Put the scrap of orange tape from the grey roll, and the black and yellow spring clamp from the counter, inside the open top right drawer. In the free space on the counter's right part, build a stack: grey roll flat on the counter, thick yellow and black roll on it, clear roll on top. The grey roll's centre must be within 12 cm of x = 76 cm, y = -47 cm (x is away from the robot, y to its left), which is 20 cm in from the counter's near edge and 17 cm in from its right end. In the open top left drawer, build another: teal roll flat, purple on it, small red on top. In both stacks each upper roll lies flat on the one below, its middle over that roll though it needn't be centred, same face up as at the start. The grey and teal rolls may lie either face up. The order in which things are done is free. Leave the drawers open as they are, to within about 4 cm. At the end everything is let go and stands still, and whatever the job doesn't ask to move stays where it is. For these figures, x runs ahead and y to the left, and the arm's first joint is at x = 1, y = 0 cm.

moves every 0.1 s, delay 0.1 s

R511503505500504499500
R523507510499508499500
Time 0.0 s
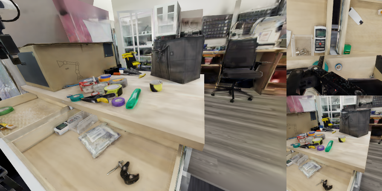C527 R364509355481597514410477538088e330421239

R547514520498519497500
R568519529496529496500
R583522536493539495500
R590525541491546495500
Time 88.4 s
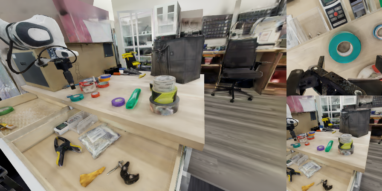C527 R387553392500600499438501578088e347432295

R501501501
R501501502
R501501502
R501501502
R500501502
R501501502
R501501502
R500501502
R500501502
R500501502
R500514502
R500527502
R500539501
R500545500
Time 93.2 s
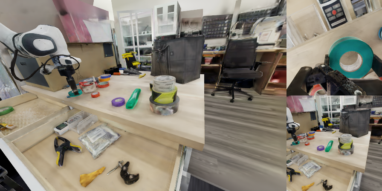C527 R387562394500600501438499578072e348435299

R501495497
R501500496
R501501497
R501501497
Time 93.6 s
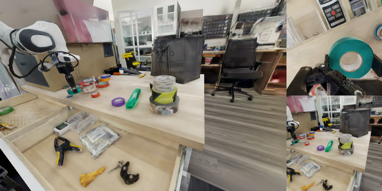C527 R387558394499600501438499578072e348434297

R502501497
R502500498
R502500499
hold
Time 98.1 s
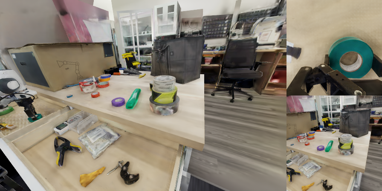C527 R292607398500600499432501574072e317459321

R500498499500500500517
R500498499500500500510
R500486499
R500474499
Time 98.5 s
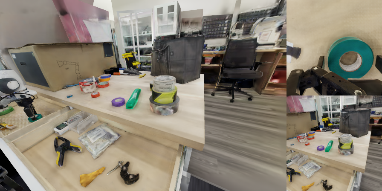C527 R292607399500600499432501574088e317459321

R506449497
R512428494499501500500
R531416486498502500500
R548411479497503500500
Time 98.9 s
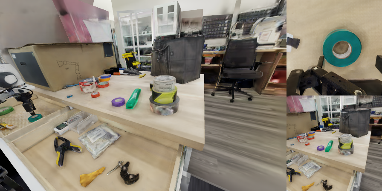C527 R292599402500600502433499574088e317455318

R569421471497504501500
R580433467497504501500
R587450464497504502500
R588461463497503502500
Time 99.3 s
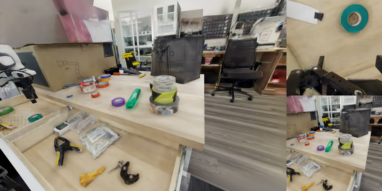C527 R312573401502600502436500577088e326439305

R588471463497503503500
R587476465498503503500
R586480467498504503500
R586482468498504503500
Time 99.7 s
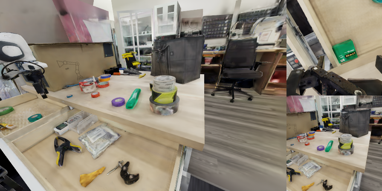C527 R341565394502600501440501580088e335432297

R585482470498504503500
R584483472498504503500
R583483473499504503500
R583482475499503503500
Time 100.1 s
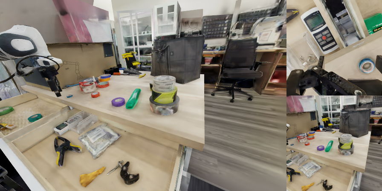C527 R370561388503600500445501583088e341430292

R583482478499503504500
R583482481499503504500
R584483483499503504500
R585485486499503504500
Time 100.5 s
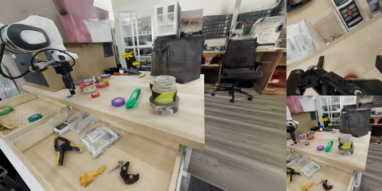C527 R398555381503600500449502586088e348430290

R587488488499503504500
R588491490500503504500
R589493491500502503500
R590494492500502503500
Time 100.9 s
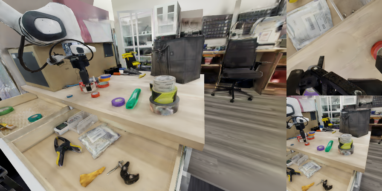C527 R425549375503600500453501588088e355433291

R585501493499501504500
R581507495499501504500
R560517499500500504500
R541525503500499503500
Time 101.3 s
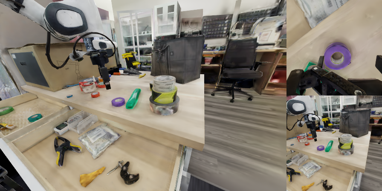C527 R448547370503600499456502590088e364438295

R520522507500499503500
R507515508501499504500
R501506508501499504500
R500501506502499503500
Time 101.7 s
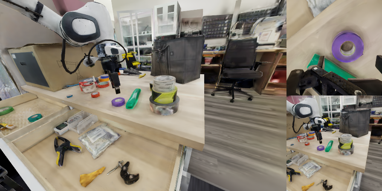C527 R459554370503600498457503590088e370445300

R499499504502498503500
R498500503501499504500
R498501501501499503500
hold
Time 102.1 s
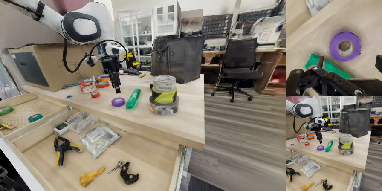C527 R459553371502600499456502590088e371446300

R501502500
R500502501
hold
hold
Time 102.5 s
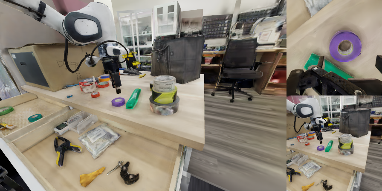C527 R459554371500600499456501590088e371446300

hold
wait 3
R499513499
R499525498
R499537499
